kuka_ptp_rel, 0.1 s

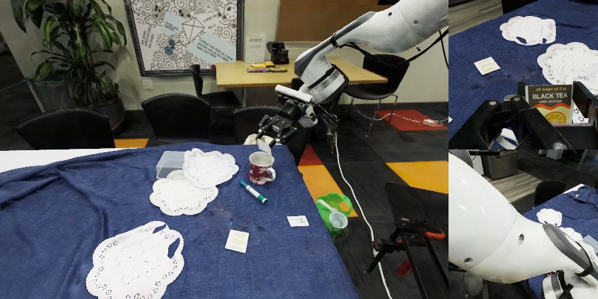R joints -60 57 17 -84 49 106 41, 586 -295 184, 46 79 -40, 87 -49 4, 56. Camera 502 352 579, 28 -78 -56, -94 -33 -2

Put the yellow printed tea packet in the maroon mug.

PTP_REL {A1 -0.14, A2 0.41, A3 0.12, A4 0.15, A5 0.58, A6 0.38, A7 -0.01}
GRIP(29.8)
